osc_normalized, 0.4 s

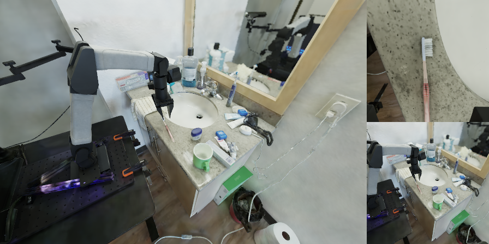R 377 -2 89, 0 -2 -100, 99 -17 0, 31. Camera 196 -449 518, 38 61 -70, 85 -52 1

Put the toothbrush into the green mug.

[-0.007, 0.036, -0.081, -0.026, 0.021, 0.042, 0.18]
